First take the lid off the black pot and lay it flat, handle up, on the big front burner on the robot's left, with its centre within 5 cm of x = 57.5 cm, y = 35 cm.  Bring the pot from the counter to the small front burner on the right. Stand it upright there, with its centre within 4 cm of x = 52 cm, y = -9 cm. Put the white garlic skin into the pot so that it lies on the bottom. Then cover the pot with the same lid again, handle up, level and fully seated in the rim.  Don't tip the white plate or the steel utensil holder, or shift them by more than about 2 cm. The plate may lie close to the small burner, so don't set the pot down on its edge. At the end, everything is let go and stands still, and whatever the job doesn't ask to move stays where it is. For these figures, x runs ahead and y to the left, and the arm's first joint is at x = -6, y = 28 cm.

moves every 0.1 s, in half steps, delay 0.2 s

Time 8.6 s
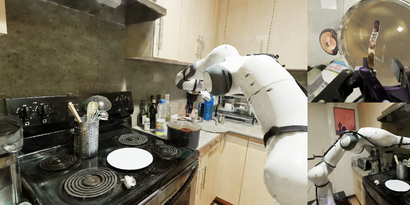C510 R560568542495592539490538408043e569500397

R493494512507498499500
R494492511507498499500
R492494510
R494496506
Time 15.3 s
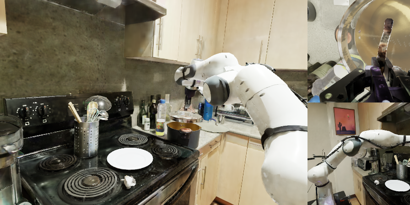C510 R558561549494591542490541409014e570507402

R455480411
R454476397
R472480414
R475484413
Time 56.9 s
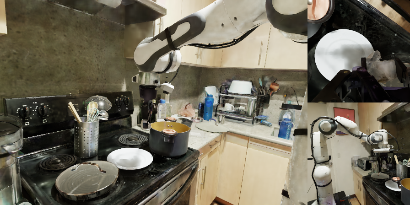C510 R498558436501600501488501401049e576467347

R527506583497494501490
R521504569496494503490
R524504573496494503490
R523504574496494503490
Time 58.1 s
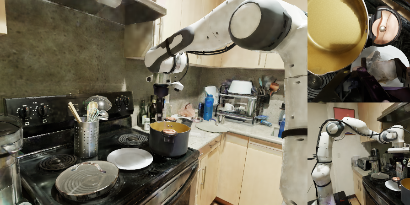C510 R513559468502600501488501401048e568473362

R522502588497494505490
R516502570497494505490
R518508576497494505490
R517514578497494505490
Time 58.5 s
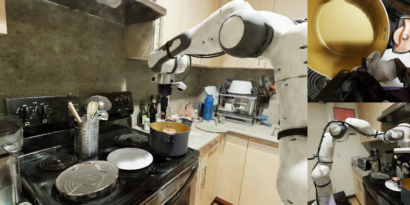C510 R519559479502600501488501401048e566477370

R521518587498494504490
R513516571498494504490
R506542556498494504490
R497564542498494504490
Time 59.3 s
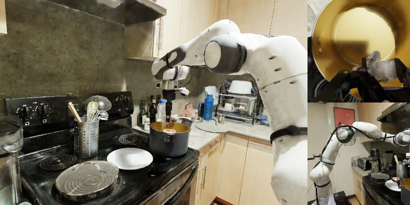C510 R525571493503600499488499401048e562486382

R490586510502494508490
R490572506502494508490
R491578504502494508490
R489576503502494508490
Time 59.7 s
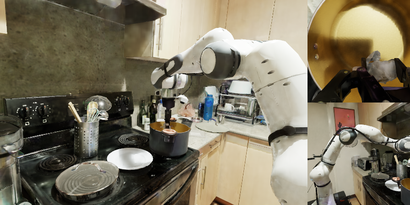C510 R525581494503600499488499401048e561489384

R490576501502494508490
R490560501502494508490
R490552501502494508490
R490544501503496506490
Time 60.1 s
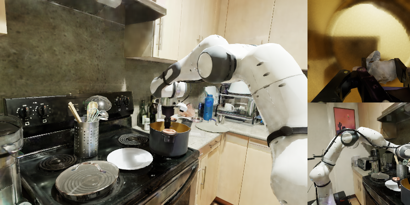C510 R525592494503600498489499401048e559492386

R490538501503496506490
R490534501502496508490
R490530501502496508490
R491526504504496509490
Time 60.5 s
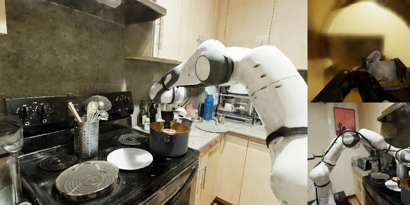C510 R525598494504600498489499401048e559493388

R491524504505496507490
R492524502503496506490
R493524501503494506490
R492520502502494508490
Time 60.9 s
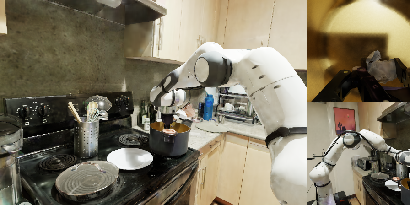C510 R525601494503600498489499401048e558495388

R492516502502496508490
R492510502502496508490
R492506502503496506490
R492504502503496506490
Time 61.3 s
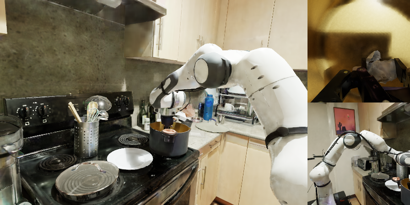C510 R525603494503600498489498401048e558495389

R490504501503496506490
R493504501503496506490
R496502498
hold
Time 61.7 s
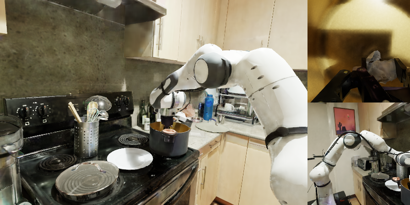C510 R524603495501600499490500401048e558495389

R500496496
R500494496
R500494496
R500494496
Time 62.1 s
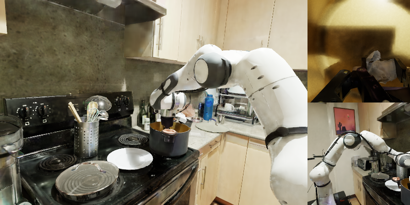C510 R523604495500600500491500400048e558495389

R500494496
R499496497
hold
hold
hold
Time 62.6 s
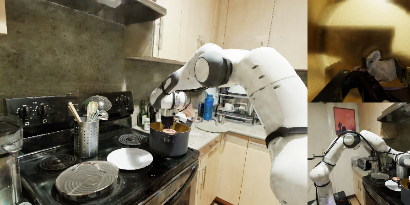C510 R523603495500600500491500400048e558494388

hold
R502502501500500500522
R502502501500500500522
R502500501500500500522
R501500503500500500514
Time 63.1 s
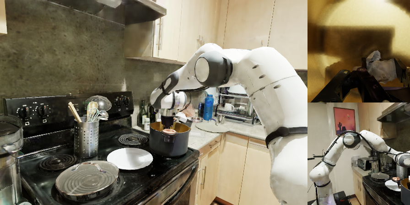C510 R523603494500600500491500400056e558494388

R501500503500500500505
hold
hold
hold
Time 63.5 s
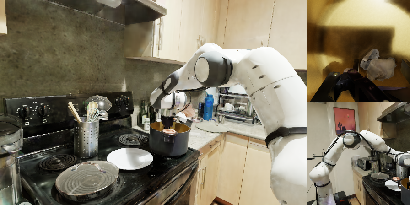C510 R524603495500600500491500400070e559494388

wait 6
R499476502
R499452502
R500410500
R503374495
R507348492
R509338491
R504342484497500494500
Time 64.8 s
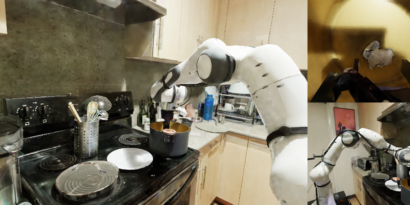C510 R522589496498600501491501400070e560491386

R501350478498502492500
R481394460498502492496
R462434445498504492500
R447466430498506492500
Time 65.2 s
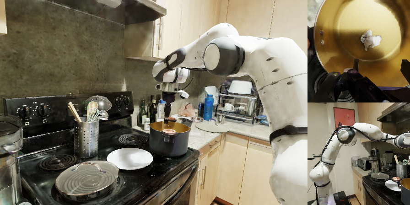C510 R521565494496600501493500400069e563485381

R439490421498506492500
R441502413498506492500
R445508410498506492500
R467506432500506491500
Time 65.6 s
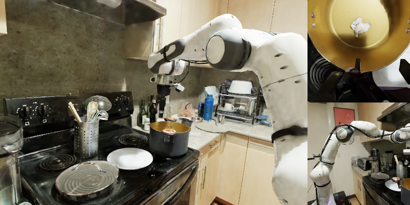C510 R511561485497600500493499400066e562482376

R467504436502506492492
R465504435503506495492
R454506427505506496495
R467506440505506496500
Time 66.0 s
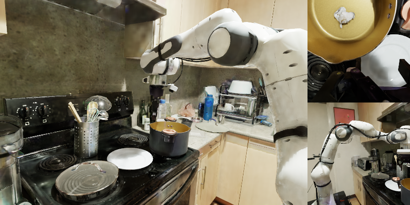C510 R503561476498600498493498400057e561480372

R464506437506506494500
R461504435504506493500
R453506428503506495500
R465504444505506496500
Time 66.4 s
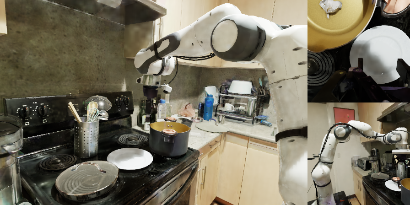C510 R496562467498600498493498400058e561478368

R463504443505506496492
R462504440505506496492
R454506431506506494495
R466504445506506494500
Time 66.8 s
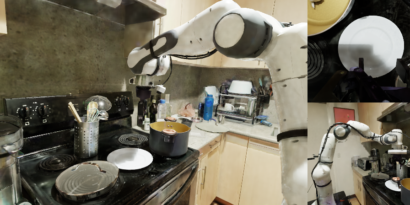C510 R487562457498600497493497400050e560476364

R463506443506506494500
R462506440505506496500
R454506434505506496500
R467506448505506496500
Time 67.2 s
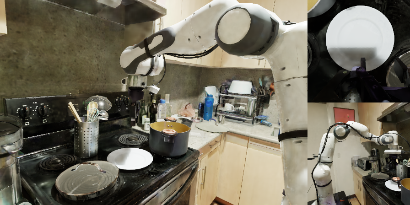C510 R480563449498600497493497400050e559475362

R464508446505506496492
R460510444506506497492
R453512435507506495494
R466510449507506495500
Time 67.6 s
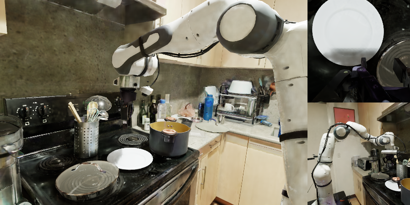C510 R472564441498600497493497400042e558475360

R463514447506506494500
R461518447505506496500
R453522440506506497500
R463520455506506497500
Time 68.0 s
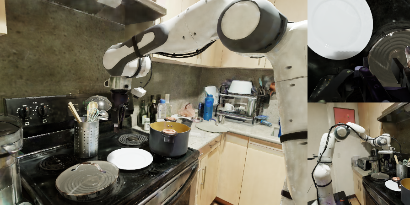C510 R465565432499600497492497400042e556475358

R460528453506506497500
R457536454505506496500
R451542448505506496500
R459538462505506496500
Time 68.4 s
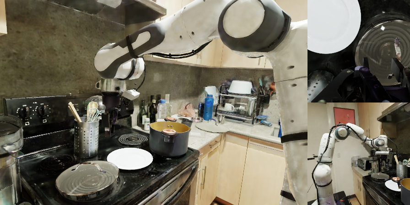C510 R458567423498600497492497400042e555475356

R460540464507506495500
R465538469507506495500
R466536470506506497500
R467534473506504497500
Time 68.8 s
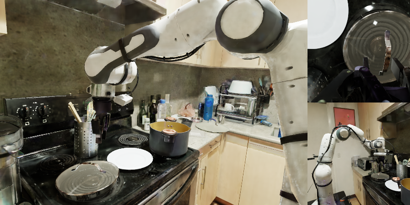C510 R452572416499600497492497400042e552476356

R473530478506504497500
R482524488506504497500
R484522491506506497500
R487520495506506497500
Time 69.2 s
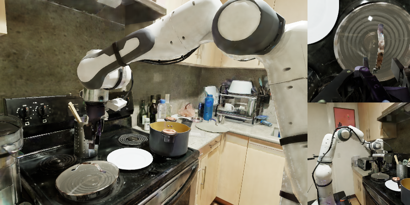C510 R448575411499600497492497400042e550477355

R486520492505506496500
R486520492505504496500
R484520491506504497500
R482518492506504497500
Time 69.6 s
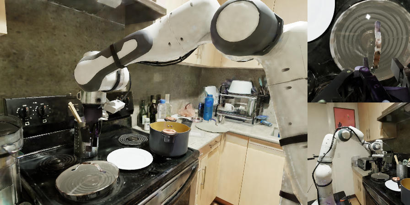C510 R446576410499600497492497400042e549478355

R486516497506506497500
R489512499506506497500
R493510505506506497500
R494510506506504497500
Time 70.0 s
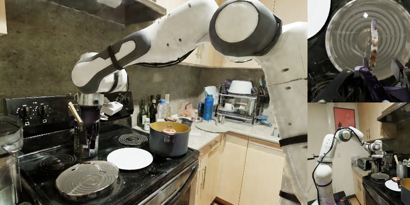C510 R445577408499600497492497400042e548478355

R494510506506504497500
R494510506506504497500
R494508503504504497500
R494506503
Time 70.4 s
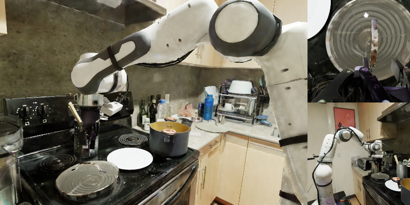C510 R445578408500600499491499400042e547478355

R495502504
R497500505
hold
hold
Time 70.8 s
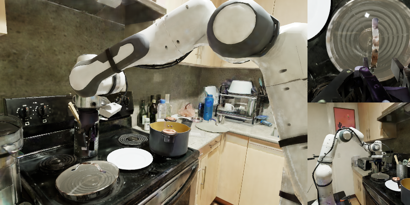C510 R444579408500600500490500401042e547479355

hold
hold
hold
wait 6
R501518498
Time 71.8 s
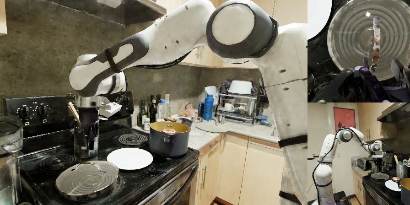C510 R444579409500600500490500401042e546479356

R501538498500502500500
R501554498
R498562499500504500500
R497562501
R497556501
R497548501
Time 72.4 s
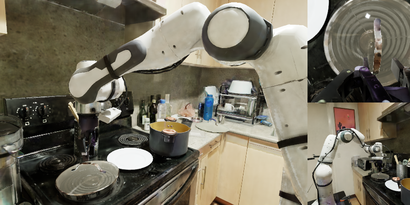C510 R444587409502600499489499401042e544481357

R498542499
R498528499
R498514499
R498506499503502504460
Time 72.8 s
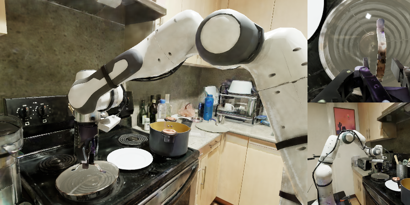C510 R444593409502600499489499401042e542483358

R498500499503502504460
R500500500503502504462
R501500498503502504473
R501500498503502504482
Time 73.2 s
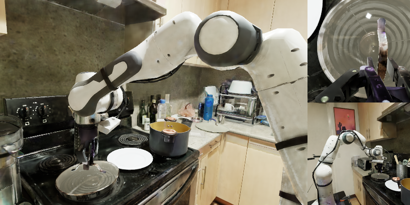C510 R443594409501600499489499401017e542483358

R504500502501502503486
R505500503502500501486
R505500503502500501486
R506500501
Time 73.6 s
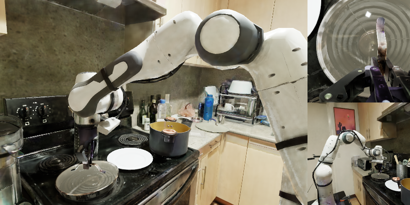C510 R443594409500600500488500401015e542483358

R506500501
R506500501
R504500500
R504500502
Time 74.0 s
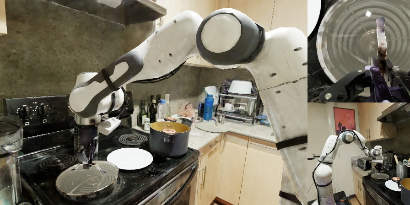C510 R443594409499600500488500401015e543483358

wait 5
R502484501
R502466501
R502444501
R500422500
R494404499
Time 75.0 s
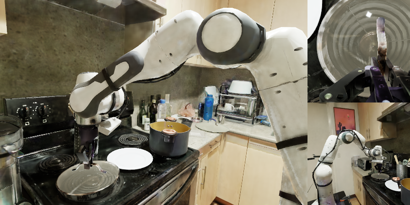C510 R445593409501600501488501401015e544482357

R489392496
R487412495
R486434492
R486458492
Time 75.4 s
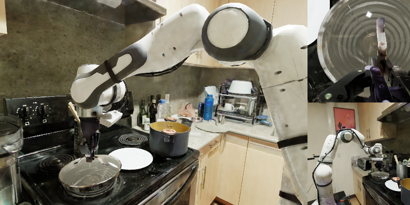C510 R446584410501600501488501401015e545480356

R484470491
R484474491
R483472493
R483474493
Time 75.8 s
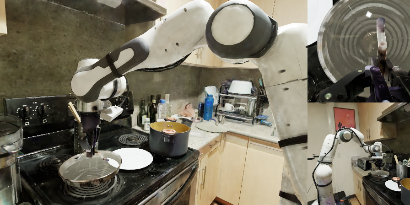C510 R446582410501600501488501401015e546479356

R484478491
R490486490
R494496490
R499502493
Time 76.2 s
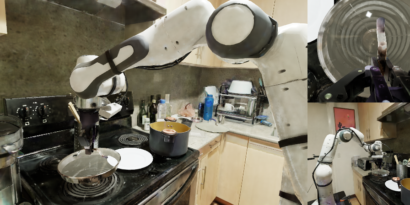C510 R444579410501600501489501401015e546479355

R502504496
hold
hold
hold
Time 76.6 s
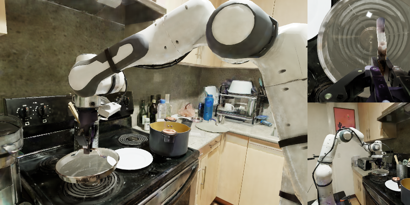C510 R444579409500600500488500401015e546479355

hold
hold
hold
hold
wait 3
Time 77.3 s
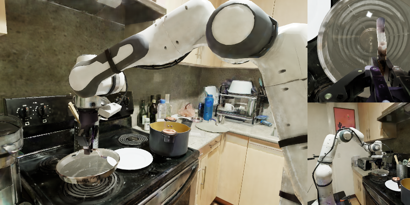C510 R444579409500600500488500401015e548479355

R508480511
R518460521
R537428541
R555400553
R566380563
R570370568
R574380573
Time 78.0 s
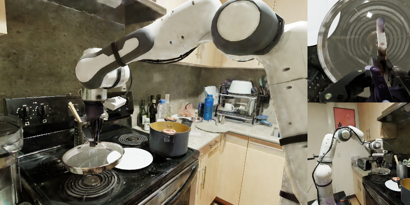C510 R452566417500600501487501401015e552476355

R577392579
R574424577
R568450576
R562470573
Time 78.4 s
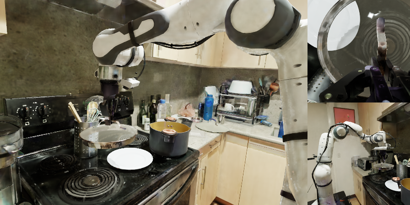C510 R462552427499600501487501401015e558473355

R539484549
R538492551497496501490
R542494553
R554494564
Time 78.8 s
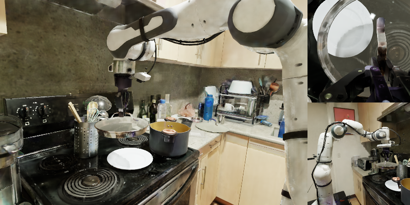C510 R471549436499600500487500401015e561472356

R542494553
R547492556499498502490
R548492558
R556492565
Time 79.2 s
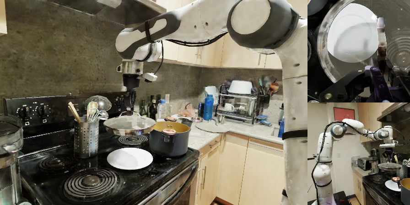C510 R479549444499600500487500401015e563472358

R542492553
R543492555
R545492559501496503490
R551494569
